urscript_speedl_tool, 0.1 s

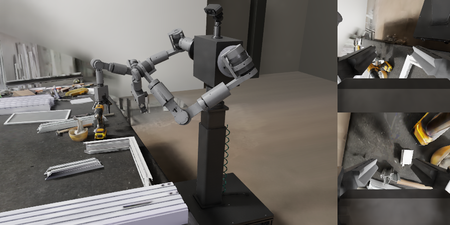R -451 754 2020, 2 100 -1, -62 0 -79, 72. L -169 582 1705, -4 70 71, 45 65 -61, 74. Base. Camera 864, 0 34 94, 100 0 0

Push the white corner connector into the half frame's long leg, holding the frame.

speedl(in_tool([-0.007, 0.009, -0.004, 0.00, 0.00, 0.00]), a=5) # right
rq_move(0) # right
speedl(in_tool([0.000, 0.000, 0.000, 0.00, 0.00, 0.00]), a=5) # left
rq_move(0) # left
set_base([0.000, 0.000, 0.00])
